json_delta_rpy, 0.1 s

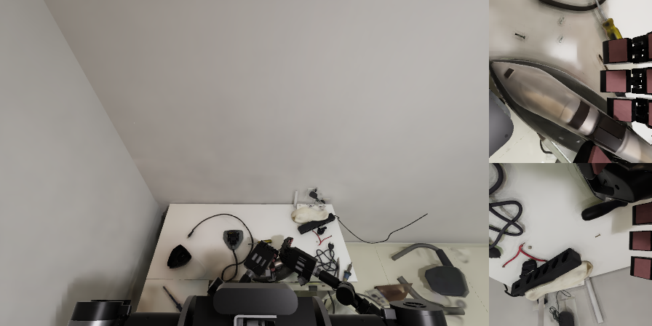R 416 -257 103, 5 48 -87, 97 18 15, 76, tips -28 90 163, -9 169 193, -14 193 169, -13 212 140. L 379 -118 108, -7 -96 -29, -94 -4 34, 42, tips -22 -98 159, -28 -146 161, -38 -161 132, -37 -178 105. Camera -51 12 1410, 68 2 -73, 1 -100 -2

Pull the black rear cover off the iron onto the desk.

{"right": {"position": {"x": -0.1, "y": 1.0, "z": -0.5}}, "left": {"grip": 0.33}}
